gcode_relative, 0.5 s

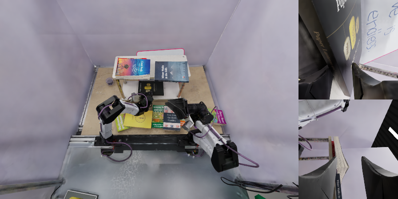R 130 -106 361, -13 98 16, -16 -18 97, 41. L 365 -5 90, 93 -2 -36, 36 -13 92, 32. Camera -176 -3 952, 49 1 -87, 0 -100 -1

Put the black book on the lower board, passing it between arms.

T1 G91 G1 X25.4 Y11.7 Z-25.7 A1.5 B7.1 C-4.4 S40.7
T2 G91 G1 X-32.3 Y0.7 Z1.7 A0.4 B0.1 C0.5 S34.5
